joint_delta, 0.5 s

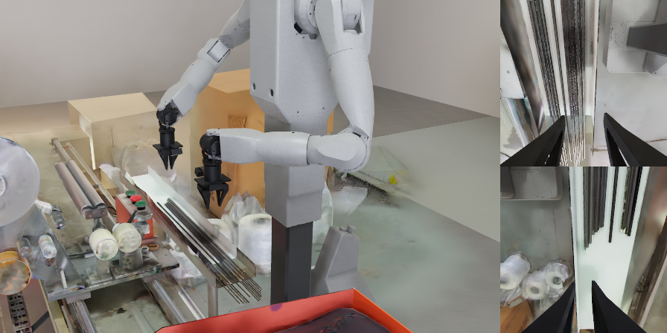R joints -1 -63 40 105 24 -31 60, 357 -355 238, 0 0 -100, 100 0 0, 18. L joints 5 27 -46 -104 -66 47 87, 358 66 240, 0 1 -100, -100 0 0, 42. Torso joints -54. Base. Camera 1023 1546 965, -45 -83 -34, -88 48 0

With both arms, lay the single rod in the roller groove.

R500500500500500500500499 L500500500500500500500499 B525501504
